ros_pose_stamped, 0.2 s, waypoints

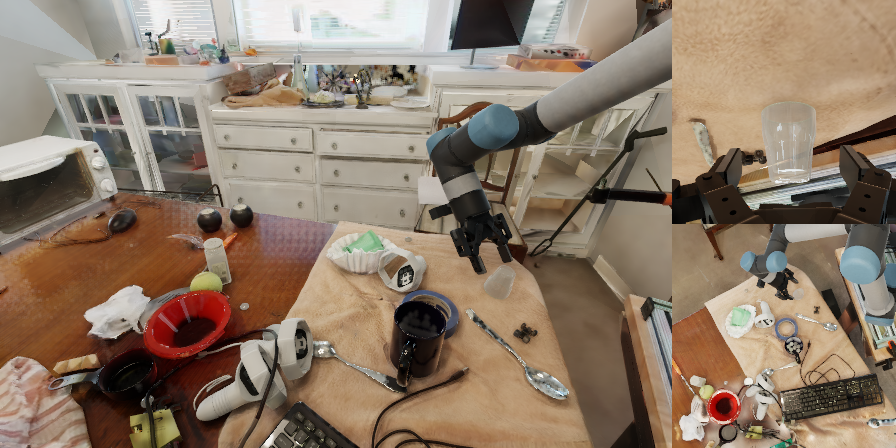R 390 -108 71, -60 34 -73, -50 -87 1, 72. Camera 383 529 502, 45 -72 -52, -85 -53 -1
pose: {position: {x: 0.3897, y: -0.1081, z: 0.0714}, orientation: {x: -0.898, y: 0.241, z: 0.357, w: 0.092}}
gripper: {position: 0.0716}

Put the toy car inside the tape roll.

pose: {position: {x: 0.3966, y: -0.1067, z: 0.1137}, orientation: {x: -0.894, y: 0.276, z: 0.341, w: 0.088}}
gripper: {position: 0.0445}
